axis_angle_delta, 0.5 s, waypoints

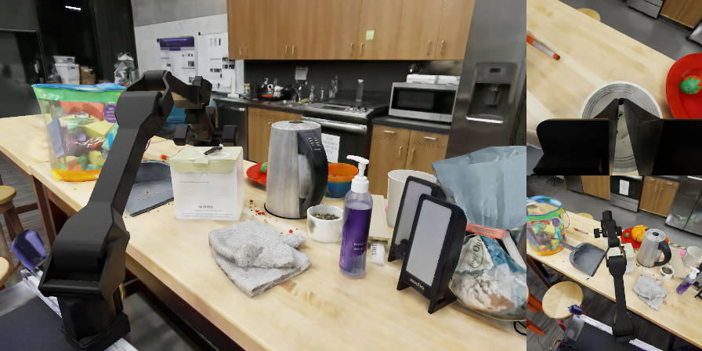R 569 308 106, 61 32 -72, 47 -88 1, 5. Camera -163 -399 362, 78 54 -33, 57 -82 -1

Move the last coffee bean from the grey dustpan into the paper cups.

position: 0.0 0.1 0.3; rotation: 0.42 -0.77 0.47 0.2; gripper: 1.8
